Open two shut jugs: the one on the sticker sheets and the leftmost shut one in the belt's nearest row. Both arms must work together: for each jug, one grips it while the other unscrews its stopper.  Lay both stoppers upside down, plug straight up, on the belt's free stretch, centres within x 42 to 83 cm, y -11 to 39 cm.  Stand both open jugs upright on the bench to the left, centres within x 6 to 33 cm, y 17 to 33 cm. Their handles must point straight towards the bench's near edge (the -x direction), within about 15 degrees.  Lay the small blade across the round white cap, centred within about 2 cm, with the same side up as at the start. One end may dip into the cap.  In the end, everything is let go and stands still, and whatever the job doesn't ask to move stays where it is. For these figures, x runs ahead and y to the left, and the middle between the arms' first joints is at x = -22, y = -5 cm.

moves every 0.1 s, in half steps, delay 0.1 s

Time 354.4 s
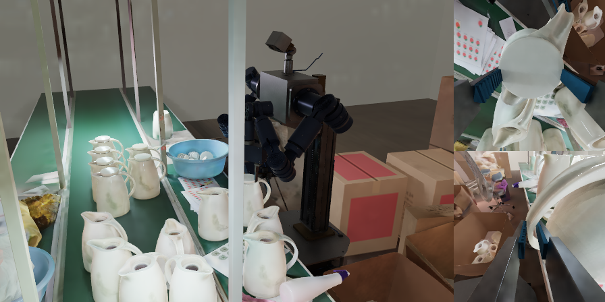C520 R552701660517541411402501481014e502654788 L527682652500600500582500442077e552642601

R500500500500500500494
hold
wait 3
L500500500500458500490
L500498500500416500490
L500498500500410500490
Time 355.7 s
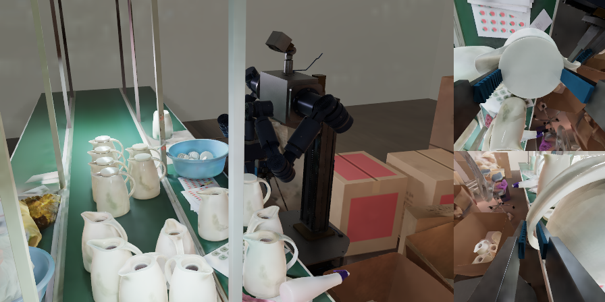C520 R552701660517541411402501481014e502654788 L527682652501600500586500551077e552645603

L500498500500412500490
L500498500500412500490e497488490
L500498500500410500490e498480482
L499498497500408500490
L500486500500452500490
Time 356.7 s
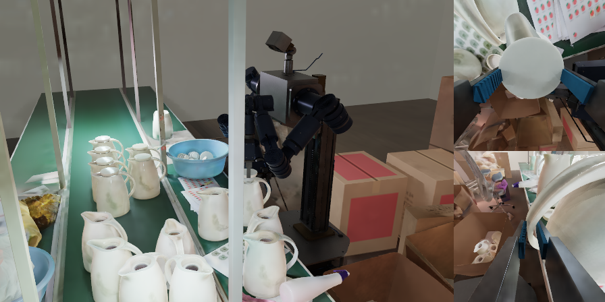C520 R552701660517541411402501481014e502654788 L527675652500600500501500600077e549638602

L500472500e491456484
L500472500e492452480
L499476497
L500488500
hold
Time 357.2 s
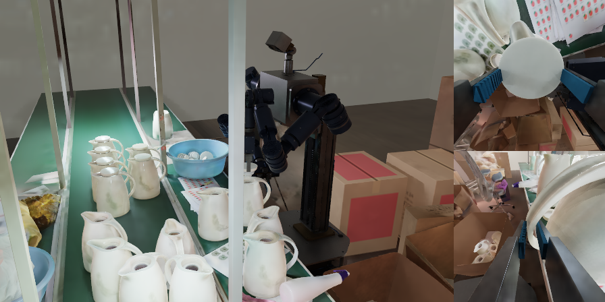C520 R552701660517541411402501481014e502654788 L527668652500600500501500600077e547630600

hold
hold
R500500500500500500522
R500500500500500500522
R498500499500500500509
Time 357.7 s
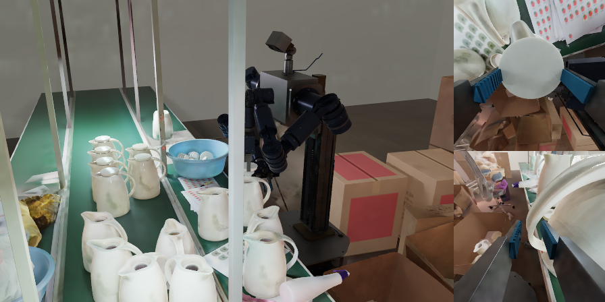C520 R552701660517541411402501481031e502654788 L527668652500600500501500600077e547630600

hold
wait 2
R500496511
R501490522
R499490525
R498494518
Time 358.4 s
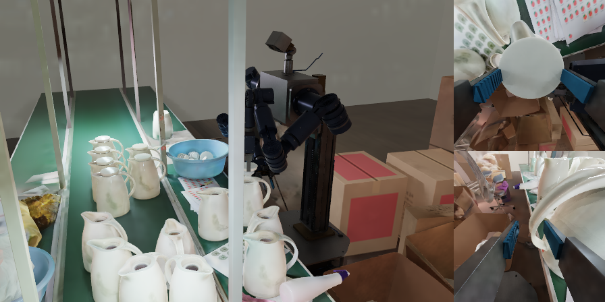C520 R553698663518541410402501481035e500654789 L527668652500600500501500600077e547630600

R500492517502500501524
R505488523500500500524
R505488523500500500507e493504514
R503490520
R504490518
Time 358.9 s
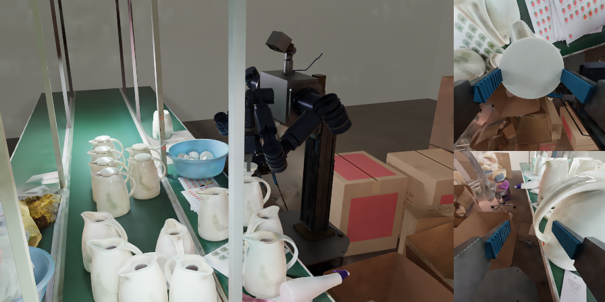C520 R554696669518542411402500481060e496653792 L527668652500600500501500600077e547630600

R505492517
R505492517
R502494511
R502488507500500500532
R504478508500500500532e496500505
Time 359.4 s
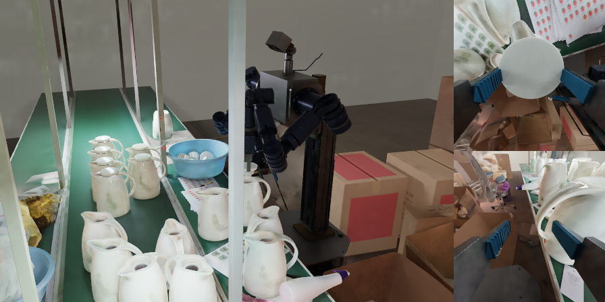C520 R555693672518541411402501481069e495652794 L527668652500600500501500600077e547630600

R503474510500500500514e496500505
R503474510
R504476508
R501482504
R499492502
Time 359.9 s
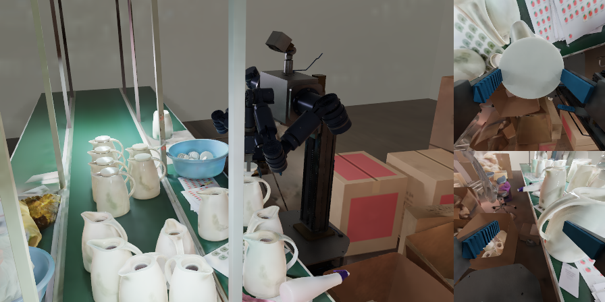C520 R556687675518542411402501481092e493651794 L527668652500600500501500600077e547630600

Re506510506
Re506512506
hold
hold
hold
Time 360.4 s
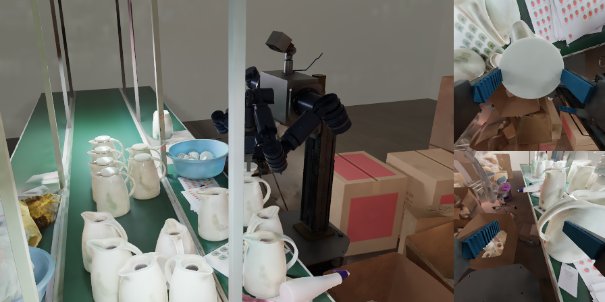C520 R556686675518542411402501481092e493651794 L527668652500600500501500600077e547630601

L491500501e499500502
L469496504501498503490e492496510
L440490506e487494519
L420484505502498505490e479490529
L407482505502496507490e477488534
L402482501501496504490e475484540
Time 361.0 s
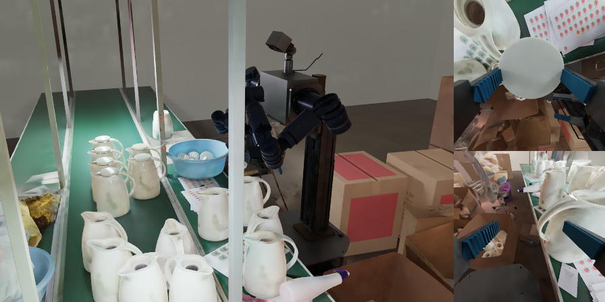C520 R556686675518542411402501481092e493651794 L513666653498600501499499600077e544628605

L406484496e476482544
L414488491e478482545
L429492492499500497490e478482543
L444496491498502495490e481482542
L460500492498502495490e485484535
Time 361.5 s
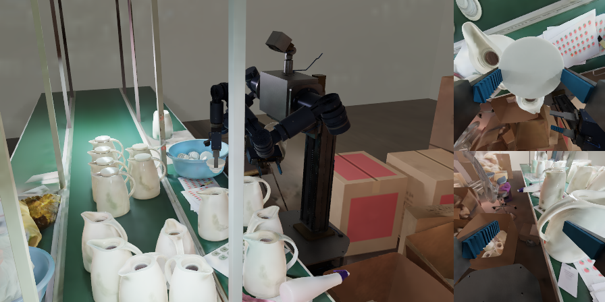C520 R556686675518542411402501481092e493651794 L490663651499600501499499600077e538624616

L474502495499502496490e491488524
L484500497e495494515
L494500498e498498506
hold
hold
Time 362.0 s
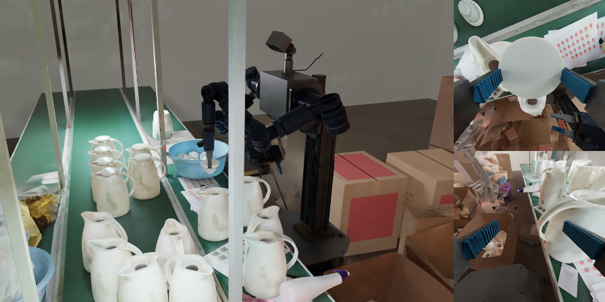C520 R556686675518542411402501481092e493651795 L485663650501600501501499600077e536621621

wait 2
R484496492497504501500e501502503
R441482475491516501500e498502506
R390464458483530500500e493502513
R348450454474538501500e491502518
R327438462469540504500e488502521
R323432473468538506500e487502523
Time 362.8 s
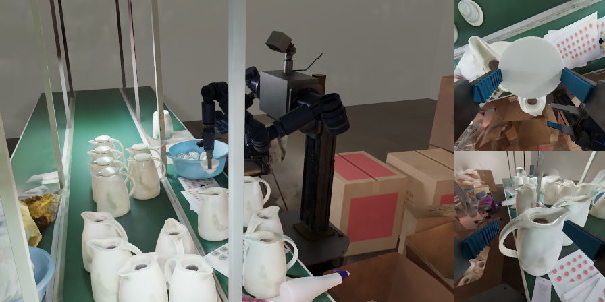C520 R529677666495527404400500505092e492652797 L485663650501600501501499600077e536621621

R333432487468534506500e490502522
R360440501473528505500e491502520
R394456507479520505500e492500516
R440474506488510504500e495500509
R480490503495504502500e499500504
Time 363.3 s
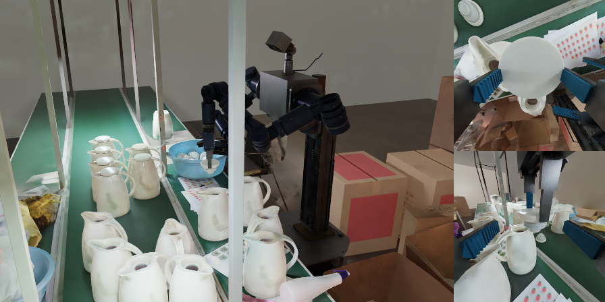C520 R492662664469502405405501531092e490652802 L485663650501600501501499600077e536621621

R496500501
hold
hold
hold
R498500489
R494500476
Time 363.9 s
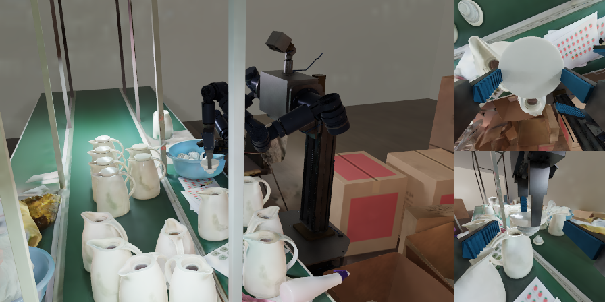C520 R489662664467501405405501533092e490652802 L485663650501600501501499600077e536621621

R495498473
R496498475
R497500480499498502500e514508490
R496500482e515512493
R497502484
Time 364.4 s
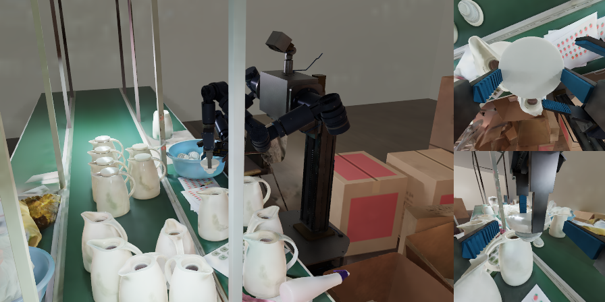C520 R487662658468500405405500532092e492652798 L485663650501600501501499600077e536621621

R497500484
R496500486
R498500487
R498500489
R497500490e510508495
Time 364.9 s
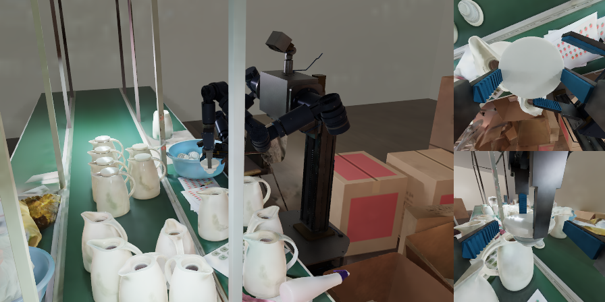C520 R486662654468500405405500532092e494652795 L485663650501600501501499600077e536621621

R497500490e512510496
R499500491
R499500491
R498500493
R498500495
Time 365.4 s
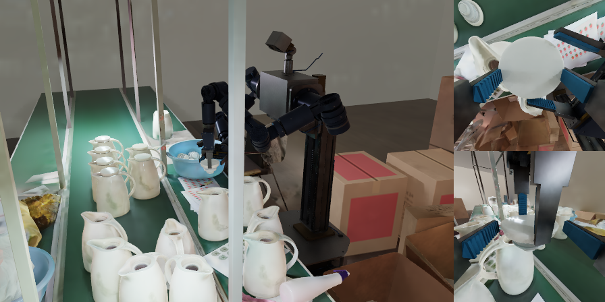C520 R486662652468500405405500532092e495652793 L485663650501600501501499600077e536621621

R498500493
R500500494
R499498496e508508501
R499498496e508510501
R499502496
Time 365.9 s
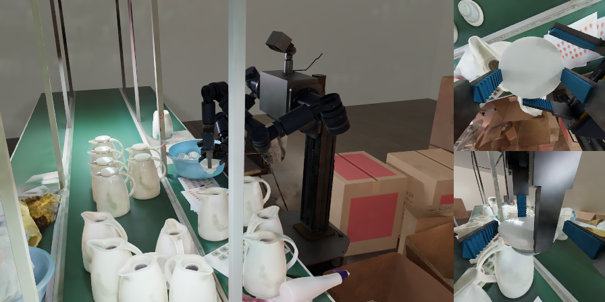C520 R485662650468500405405500532092e496652792 L485663650501600501501499600077e536621621

R499502496
R499500496
R499500496
R499500496
R499500496
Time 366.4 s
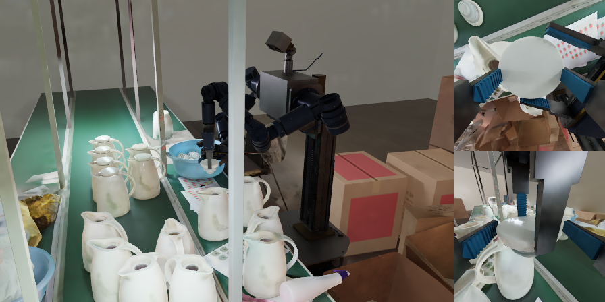C520 R485662649468500405405500532092e497653791 L485663650501600501501499600077e536621621

R499500496
R499500496
R501500498502500501460
R500500500502500501460e506508502
R500500500500500500460e506508502
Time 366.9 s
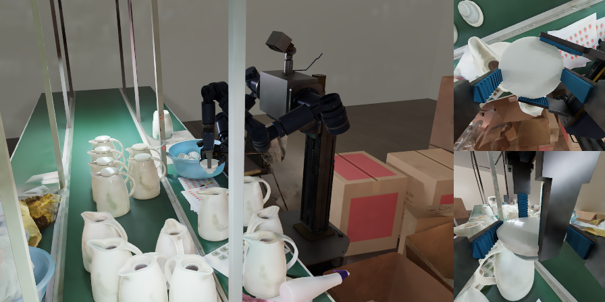C520 R485662648468501405405500532077e498652790 L485663650501600501500499600077e536621621

R500500500500500500460
R498500499500500500460
hold
hold
hold
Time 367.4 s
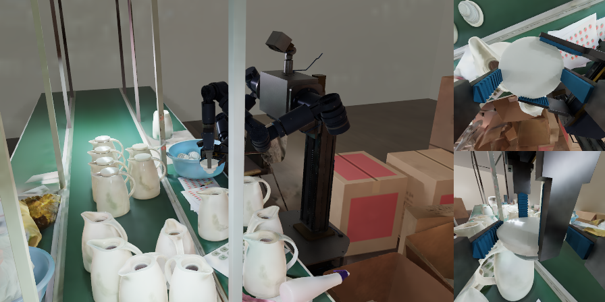C520 R485662648468501405405500532077e498653790 L485663650501600501500499600077e536621621

hold
L500500500500500500516
L500500500500500500516
L500500500500500500510
hold
hold
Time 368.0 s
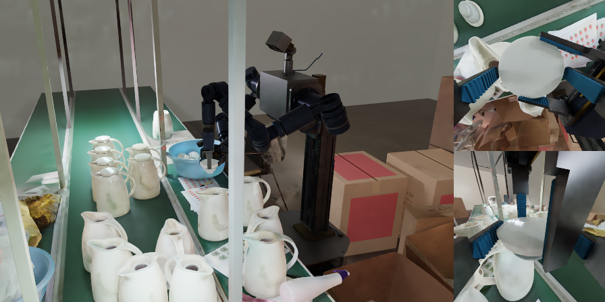C520 R485662648468501405405500532077e498653790 L485663650501600501500499600093e536621621

hold
L500488500499500502487
L502476501499500504487
L500472500
L500472500501500504500
L502472501
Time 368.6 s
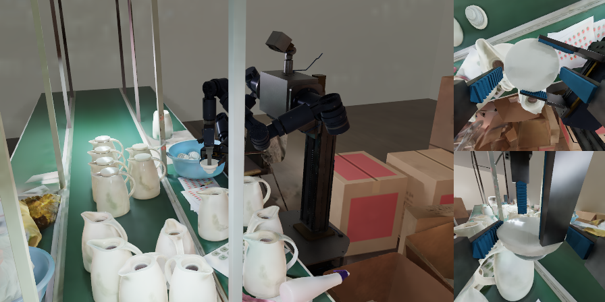C520 R485662648468501405405500532077e498653790 L485658650498600500500500600081e535619621

L502472501501500504500
L500480500
L504486499498498516500e509508474
L508482501497496531500e517528457
L509482499498498535500
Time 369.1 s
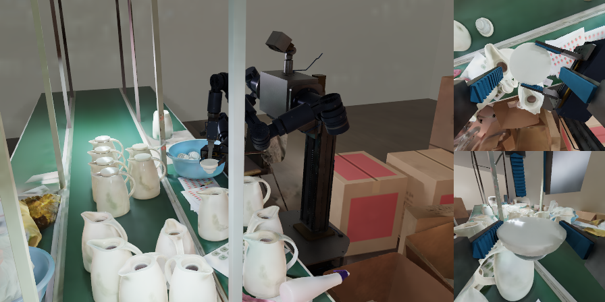C520 R485662648468501405405500532077e498653790 L486651650487599499499501600081e536619618

L509484499498496535500
L511484500501496534500
L511484500501498534500e520520461
L509482499498496535500e520514462
L507482498496496535500
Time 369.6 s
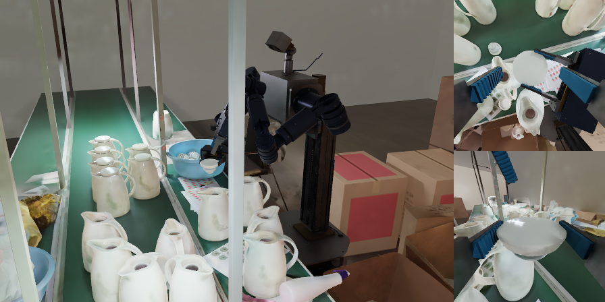C520 R485662648468501405405500532077e498653790 L488646650455589497495501600081e541627609

L509482499498496535500
L511482500498496535500
L504490499500498519500
hold
hold
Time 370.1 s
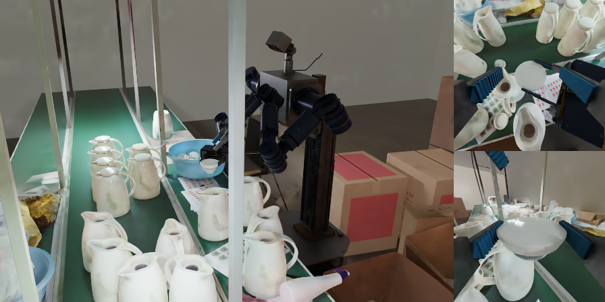C520 R485662648468501405405500532077e498653790 L490642650434575494492500600081e545632605

hold
R500500500486500457490
R500500500471500413490
R502500501470500406490
R502500501470500406490
R502502501470500406490
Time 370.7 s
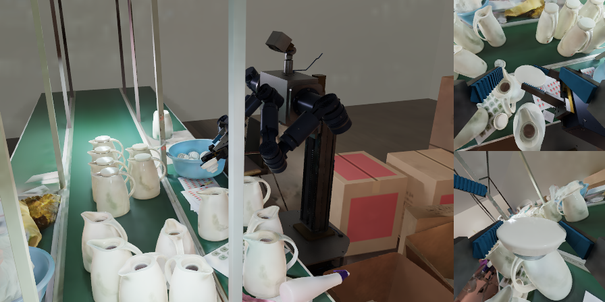C520 R485661648468500405424560525077e502657791 L490642650434575494492500600081e545632605

R500502500470500406490
R500500500470500406490
R502502501469500408490
R502502501469500408490
R501500498469500408490
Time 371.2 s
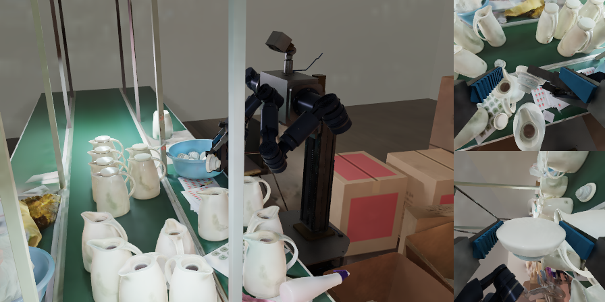C520 R484661648468500405506600498077e510663792 L490642650434575494492500600081e545632605

R501500498470500406490
R502500501470498406490e513506500
R502502501470500406490e511506500
R500500500471500409490
R500500500470500406490
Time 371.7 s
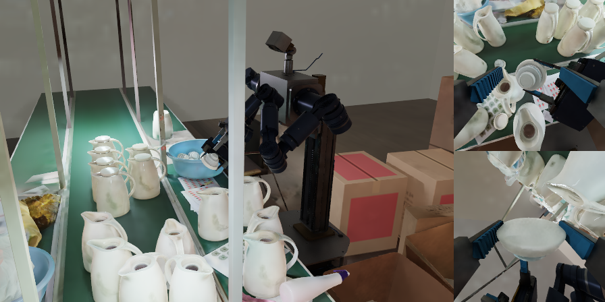C520 R484662648469500405582551473077e515666791 L490642650434575494492500600081e545632605

R500500500470500406490
R503500499484500450490
R500502500498500493490e491498501
Re487496502
hold
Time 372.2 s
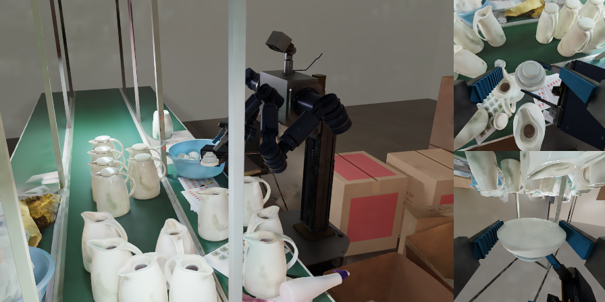C520 R484662648469501405595499469077e518667791 L490642650434575494492500600081e545632605

hold
hold
L496510499
L492520499
L490522499
L492520499e508532513
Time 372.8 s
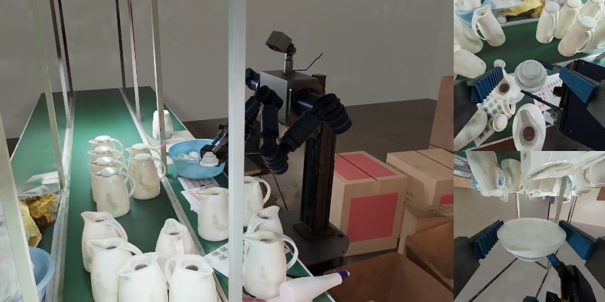C520 R484662648469501405595500469077e518667791 L488645650433574494492500600081e546634605

L492518499e506536519
L493516502
L496512501
L494510500
L494510500e504526518
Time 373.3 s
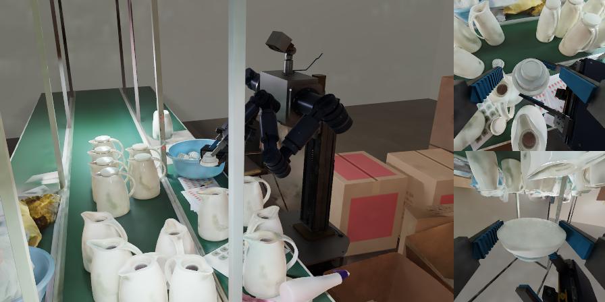C520 R484662648469501405595500469077e518667791 L486649650434575494492500600081e548640606

L494508500e504530525
L496510501
L496508501
L494506500
L494506498e504520518
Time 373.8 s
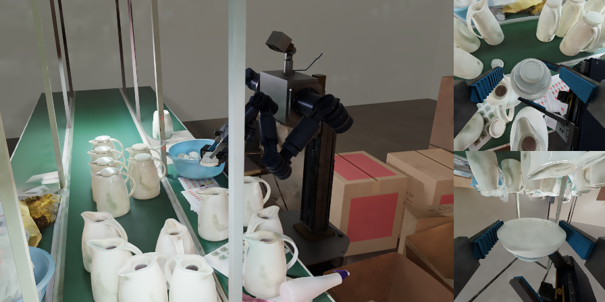C520 R484662648469501405595500469077e518667791 L485651650434575494492500600081e549644609

L496506499e505524523
L497506501
L497504501
L497504501
L498504499e502516518
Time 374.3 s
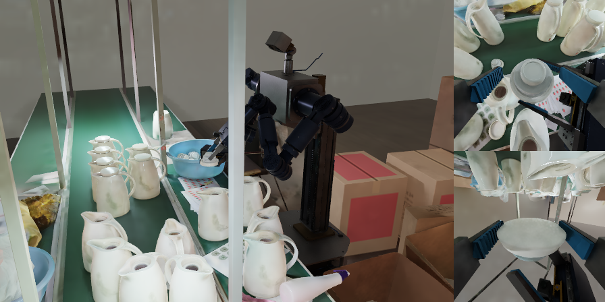C520 R484662648469501405595500469077e518667791 L484653649434575494492500600081e550647612

L498504499e503518520
L497504501
L496504501
L496504501
L498504499e503514516
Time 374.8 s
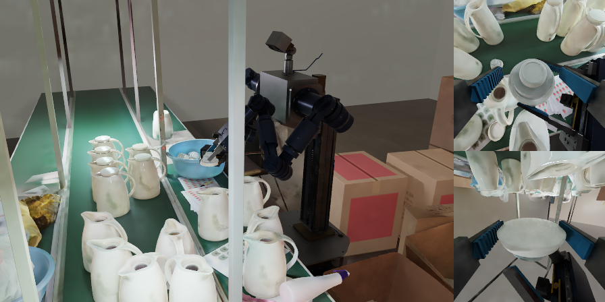C520 R484662648469501405595500469077e518667791 L483654650434575494492500600081e550650614

L498504499e503516520
L497504501
L497504501
hold
L500500500500500500460
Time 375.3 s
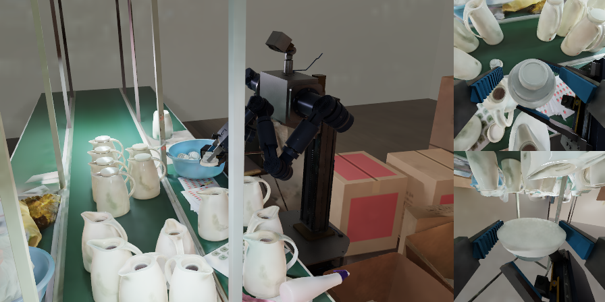C520 R484662648469501405595500469077e518667791 L482655649434575494492500600081e551652616

L500500500500500500460e500506511
L500500500500500500460e500506511
L500500500500500500460
L500500500500500500460
L500500500500500500460
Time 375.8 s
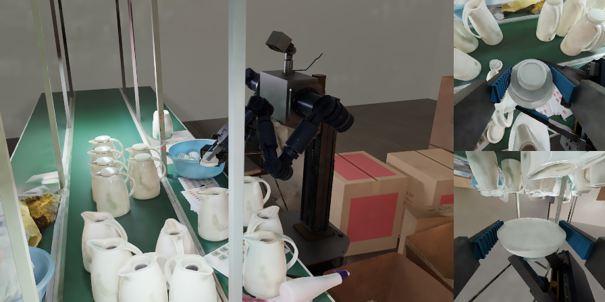C520 R484662648469501405595500469077e518667791 L482655650434575495492500600054e551653617

hold
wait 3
R500498500500500500515
R500500500500500500515
R500500500500500500509
hold
